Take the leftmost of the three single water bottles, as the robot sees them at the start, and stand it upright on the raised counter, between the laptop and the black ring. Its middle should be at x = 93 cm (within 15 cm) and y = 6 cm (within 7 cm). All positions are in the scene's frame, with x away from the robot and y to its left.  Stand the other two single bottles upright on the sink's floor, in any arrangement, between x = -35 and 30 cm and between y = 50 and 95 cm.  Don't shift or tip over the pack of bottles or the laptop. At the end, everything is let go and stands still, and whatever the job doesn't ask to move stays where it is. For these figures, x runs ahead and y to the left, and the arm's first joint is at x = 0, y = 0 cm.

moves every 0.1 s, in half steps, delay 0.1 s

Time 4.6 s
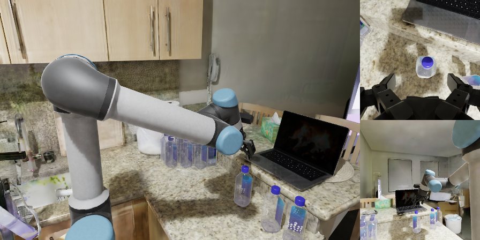C519 R561609453530588536576500435085

R571618539
R563614537
R534562520
R509516506
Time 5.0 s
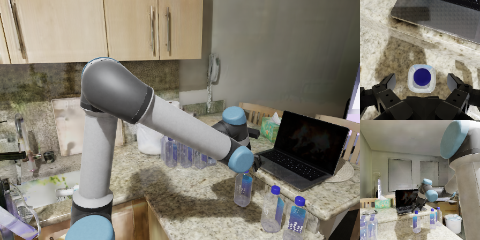C519 R570626459530589536576501435085

R502496500
R502496500
R502496500
R502496500
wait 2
R500498502500500498460
R500498502500500498460
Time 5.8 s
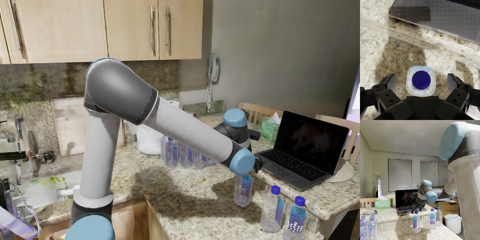C519 R571627459530588536576500435084

R500498500500500500460
R500498500500500500460
R500498500500500500460
R500498500500500500460
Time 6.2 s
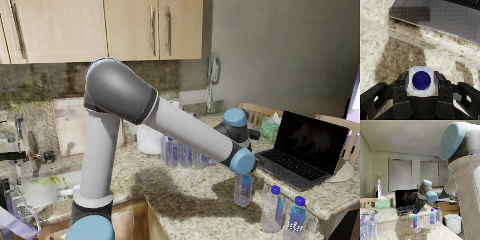C519 R571627459530588536576500435035

R499500498500500500471
R500500500500500500471
R500500500500500500471
hold
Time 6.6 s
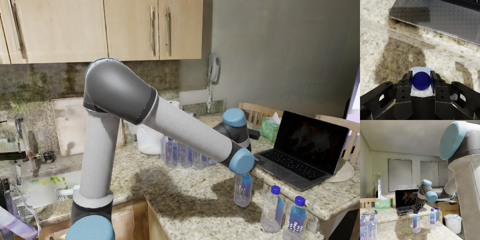C519 R571627459531588536576500435029

hold
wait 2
R500490508500496500490
R496462534500488500490
R489420567500478500490
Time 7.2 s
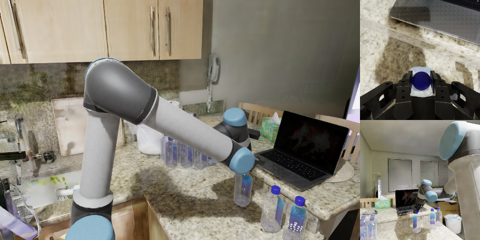C519 R571626460530588536577500436029

R476378595500468500490
R459350607500462500490
R443338606500460498490
R433344593500462498490
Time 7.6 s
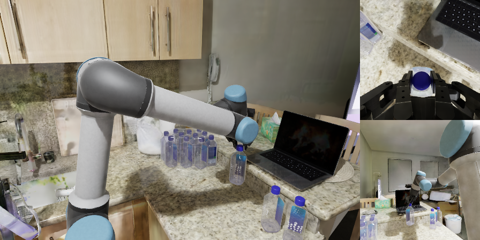C519 R566605476522589540588500452029

R436370573502470499490
R454410547502480500490
R477456521502490499490
R492484506
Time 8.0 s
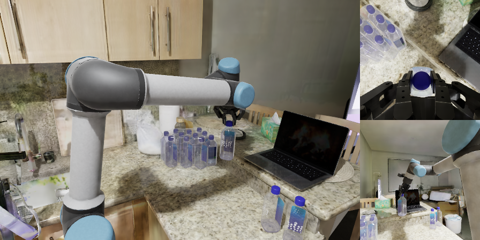C519 R557585488515589544594501467029

R497494503
R497496503
R498496501
R498496501
hold
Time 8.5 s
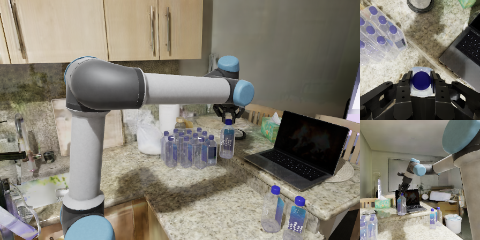C519 R556584488515588545595500468029

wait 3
R506498508
R522498528500498500490
R546498558500494500490
R568504586500490502490
R582512607500486502490
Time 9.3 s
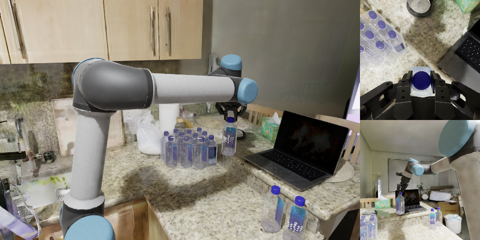C519 R561583495514588545596500471029

R587524621500486502490
R583536628498486500490
R574550624498486500490
R562558615498486500490
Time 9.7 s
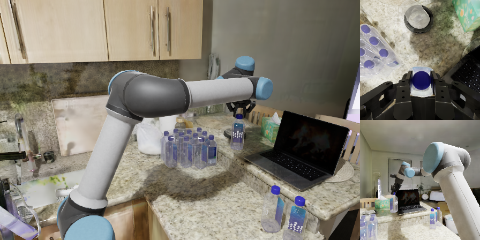C519 R576586516510588546598500479029

R547558597500488500490
R533550578500490500490
R520536548500494502490
R509520523
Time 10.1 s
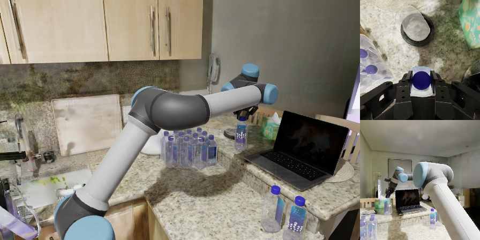C519 R584595533507588547599500486029

R503510505
R500508502
R500508500
R502506500
R502506500
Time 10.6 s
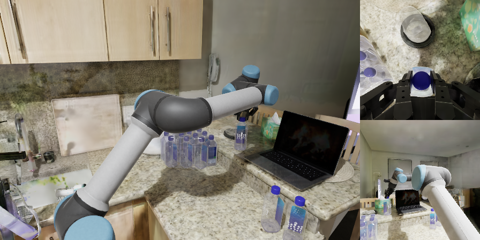C519 R584596534506588546599500487029

R502504500
hold
hold
hold
R500502498500500500533
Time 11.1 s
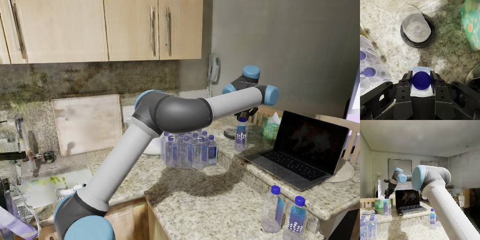C519 R584597535506588546599500487029

R500502498500500500533
R499490494500500500533
R498476489500500500525
R498468483500500500513
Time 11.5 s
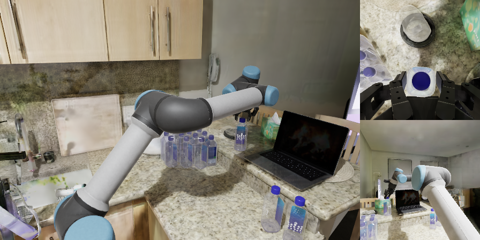C519 R584596534506589546599501487055

R498466483
R500468484
R500478490
R499486496
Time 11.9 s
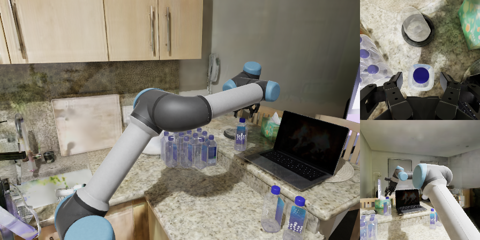C519 R584592532506589546599501487062

R499492498
R499494498
R499494498
R500494500
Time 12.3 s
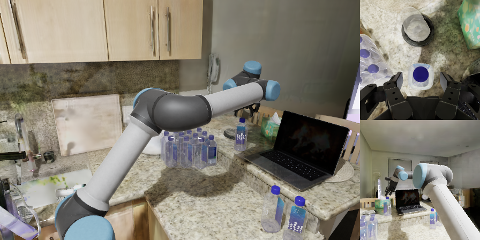C519 R584591531506589546599501487062

R500496500
hold
hold
hold
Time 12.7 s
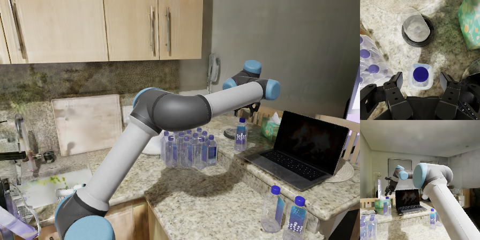C519 R584591531506588546599500487062

hold
R504502493
R516504475498496500500
R533510448497494497500
R548516419495490497500
R560522391492488498500
R568524366490484500500
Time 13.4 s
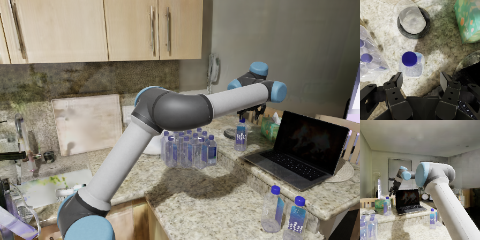C519 R590593521505589544600499491062

R571528346490482500500
R566530329492480500500
R562532313494478501500
R553532305495478503500
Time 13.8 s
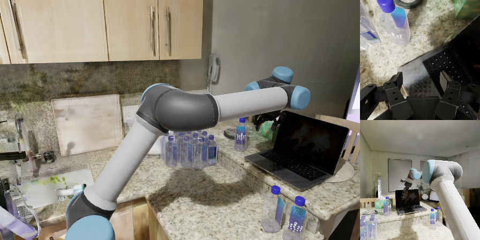C519 R603598493500592539600499503062

R543532298495476503500
R530532298499476504500
R517530301501476504500
R505528308503478505500
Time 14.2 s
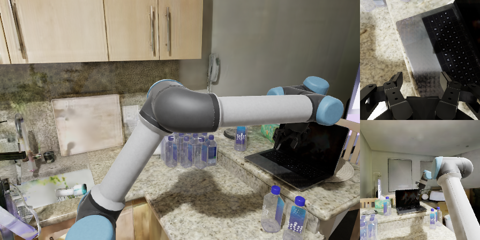C519 R610604457493593537598501518062

R494524320505478503500
R485524332508480502500
R479520351510482502500
R475518369508484502500
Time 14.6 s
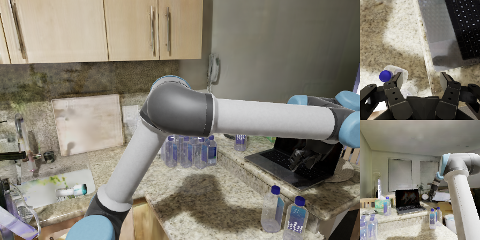C519 R609608425486591539595502531062

R474514391508486502500
R475512412508488500500
R480508436506492501500
R486506462504496501500
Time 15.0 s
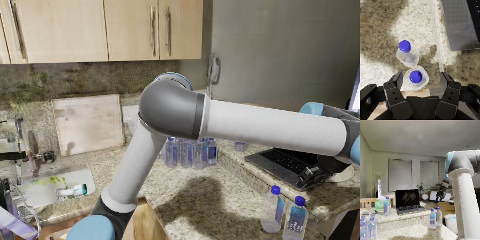C519 R605611406482589542592500539062

R494502482
R497502495
hold
hold
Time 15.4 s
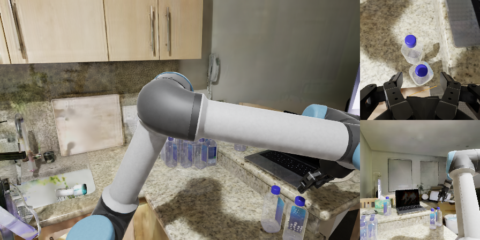C519 R604611402481588543592500540062

hold
R497534512
R488596532
R482622541
R487582530
R495528511
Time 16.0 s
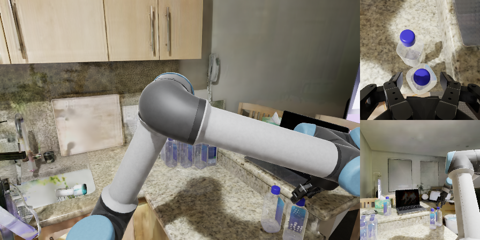C519 R602625407482588543592500539062

R499504504
R500506502
R500504502
R500504502
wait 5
R500500500500500500460
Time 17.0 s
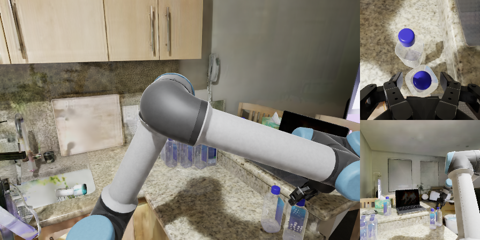C519 R601627408481588543592500540062

R500500500500500500460
R500500500500500500460
R500500500500500500460
R500500500500500500469
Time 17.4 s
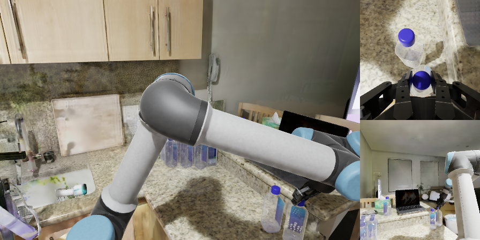C519 R601627408481588543592500540030

R500500500500500500471
R500500500500500500472
R500500500500500500472
R500496498
R502486490
R505470477502502500490
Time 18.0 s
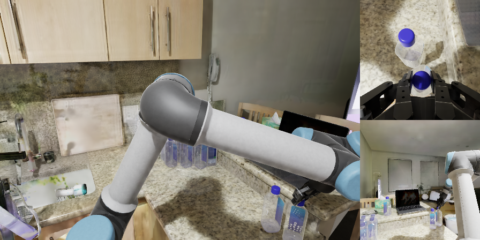C519 R601627408481588543592500540029

R507452461503504503490
R508434448503506503490
R506416438503506503490
R503400427506508501490
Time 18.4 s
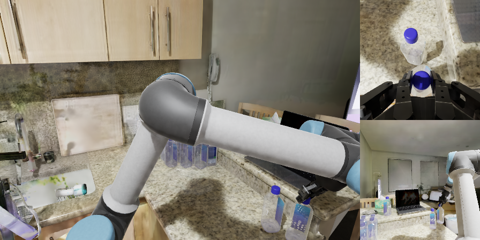C519 R602619401480587545593502537029

R497386417508510502490
R490374411507512504490
R480364407507512504490
R469354404507512504490
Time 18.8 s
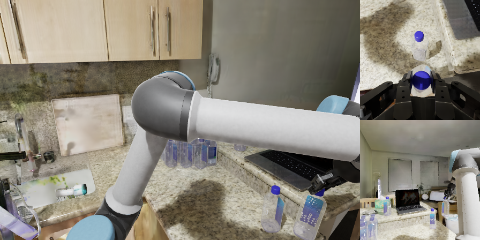C519 R601600387480584550595504532029

R456346406510514502490
R444338407510514502490
R432334412512516503490
R418332419512516503490
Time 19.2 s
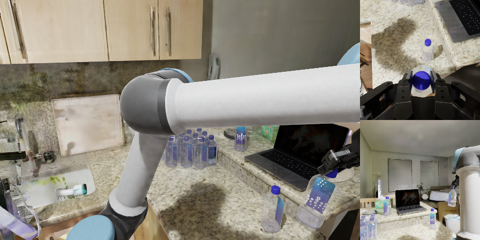C519 R593573370482580557597505524029

R407334431512518501490
R396334443513516499490
R387338455513518499490
R382344471513518499490
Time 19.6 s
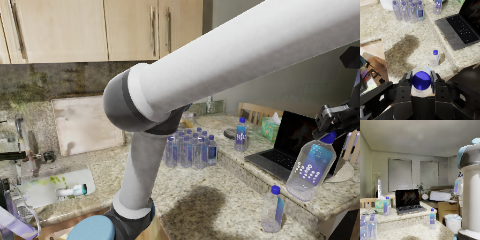C519 R576544358487575565599505514029

R376352484513518499490
R377360500513518499490
R378370513513518497490
R381380528511518496490
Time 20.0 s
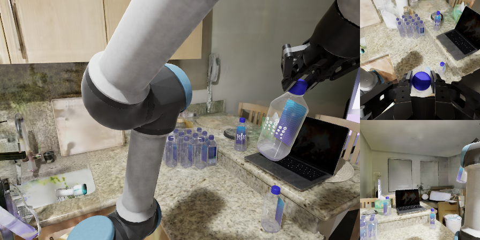C519 R554518356494569572600505503029

R386390539511518496490
R392402549511518496490
R403414554509516496490
R413426558510514494490
